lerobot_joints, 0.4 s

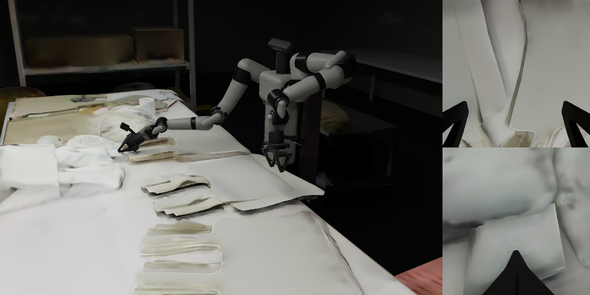R joints -22 -2 28 -65 -14 26 -16, 670 -379 42, 84 -15 -51, -17 -98 1, 0. L joints -99 97 -101 -115 -79 -68 -21, 203 392 186, 2 17 -99, 7 98 17, 89. Camera 937 1751 820, -33 -88 -34, -94 35 0
{"right_j1.pos": -22.5, "right_j2.pos": -2.0, "right_j3.pos": 28.4, "right_j4.pos": -64.7, "right_j5.pos": -14.0, "right_j6.pos": 26.2, "right_j7.pos": -15.6, "right_grip.pos": 0, "left_j1.pos": -98.8, "left_j2.pos": 96.6, "left_j3.pos": -101.4, "left_j4.pos": -114.6, "left_j5.pos": -78.9, "left_j6.pos": -67.9, "left_j7.pos": -20.5, "left_grip.pos": 99}

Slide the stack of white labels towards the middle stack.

{"right_j1.pos": -19.6, "right_j2.pos": -2.1, "right_j3.pos": 27.9, "right_j4.pos": -69.9, "right_j5.pos": -14.4, "right_j6.pos": 29.5, "right_j7.pos": -17.1, "right_grip.pos": 0, "left_j1.pos": -98.8, "left_j2.pos": 96.6, "left_j3.pos": -101.4, "left_j4.pos": -114.6, "left_j5.pos": -78.9, "left_j6.pos": -67.9, "left_j7.pos": -20.5, "left_grip.pos": 100}
